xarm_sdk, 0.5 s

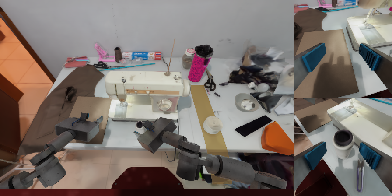R 342 24 101, 51 52 -69, 72 -69 1, 70. L 396 268 109, 77 -17 -61, -21 -98 1, 69. Base. Camera 59 1 732, 59 0 -81, 0 -100 0
right.set_servo_cartesian([342.3, 24.1, 101.0, 179.4, -46.4, 46.6])
right.set_gripper_position(807)
left.set_servo_cartesian([395.8, 268.4, 109.1, 179.2, -52.1, -11.5])
left.set_gripper_position(798)
base.move(0.0, 0.0, 0.0)

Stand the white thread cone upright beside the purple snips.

right.set_servo_cartesian([316.2, -18.8, 159.1, 179.7, -46.4, 46.4])
right.set_gripper_position(803)
left.set_servo_cartesian([395.8, 268.4, 109.3, 179.1, -52.0, -11.5])
left.set_gripper_position(809)
base.move(0.0, -0.1, 0.0)
